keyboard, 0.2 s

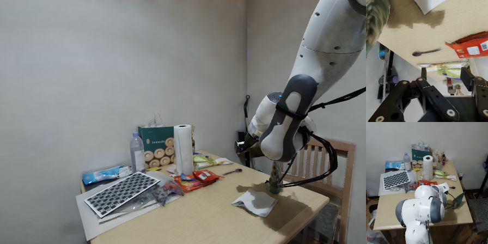R 271 276 771, -6 74 67, -99 1 -11, 60. Camera 474, -1 15 99, 100 5 0

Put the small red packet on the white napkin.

> a19 f13 w15 k2 q4 x1
